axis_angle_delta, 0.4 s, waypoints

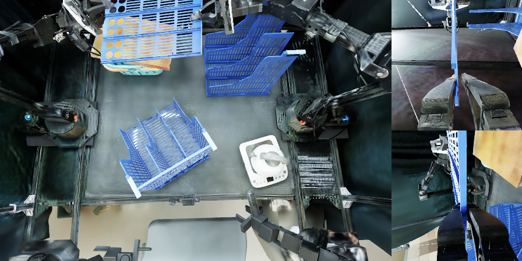R 212 -33 343, 4 97 -26, 1 -26 -97, 3. L 303 224 300, 11 -98 17, 2 -17 -98, 2. Camera -231 -23 862, 22 -1 -98, -3 -100 1

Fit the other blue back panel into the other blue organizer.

right position: 0.0 0.0 0.3; rotation: 0.82 -0.31 -0.47 0.2; gripper: 0.0
left position: 0.0 0.0 0.0; gripper: 2.1
